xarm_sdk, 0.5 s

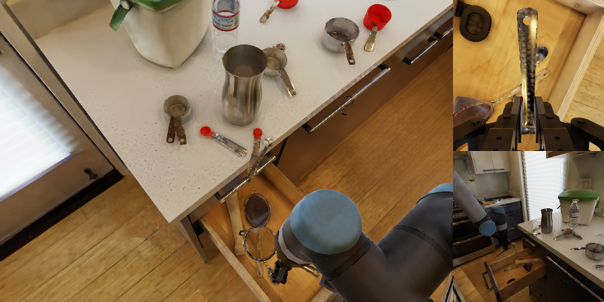R 476 120 -81, 0 0 -100, -38 93 0, 10. Camera 488 268 552, 35 -29 -89, -64 -77 0
arm.set_servo_cartesian([475.8, 120.0, -81.2, 179.9, -0.2, -157.7])
arm.set_gripper_position(98)

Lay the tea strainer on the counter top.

arm.set_servo_cartesian([542.2, 189.0, 33.9, 179.8, -0.3, -155.8])
arm.set_gripper_position(0)
